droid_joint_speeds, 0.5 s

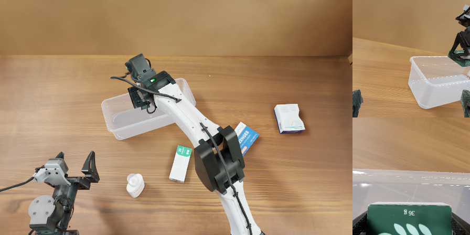R joints 35 131 121 -49 6 11, 475 59 134, 47 19 -86, 38 -92 0, 64. L joints 1 1 2 -5 6 -12, 242 238 176, 99 -6 -9, -4 -97 22, 93. Camera -17 -37 903, 47 -1 -88, 0 -100 1

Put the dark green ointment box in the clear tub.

[0.06, 0.07, 0.02, 0.05, 0.05, 0.08, 0.37, 0.00, 0.00, 0.00, 0.00, 0.00, 0.00, 0.00]
